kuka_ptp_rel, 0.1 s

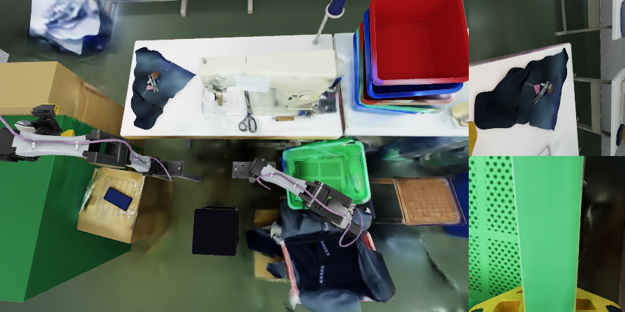R joints -121 144 86 -31 -26 -38, -150 -625 -127, 37 -23 -90, -93 -17 -34, 11. L joints 90 82 95 -89 53 -4, 132 481 326, 80 14 -58, 59 -12 80, 93. Camera -116 -205 952, 19 8 -98, 3 -100 -7

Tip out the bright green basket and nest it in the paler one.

R: PTP_REL {A1 0.17, A2 0.40, A3 -0.27, A4 1.02, A5 0.19, A6 0.11}
R: GRIP(0.0)
